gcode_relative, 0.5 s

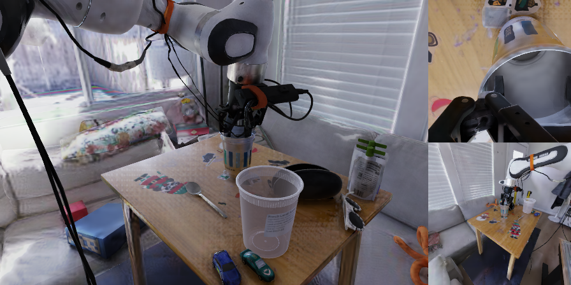R 669 10 113, 8 21 -97, -94 35 0, 59. Camera 133 -449 392, 65 66 -38, 71 -71 -3

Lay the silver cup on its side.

G91 G1 X-0.1 Y-0.1 Z-0.5 A0.0 B0.0 C0.0 S59.1
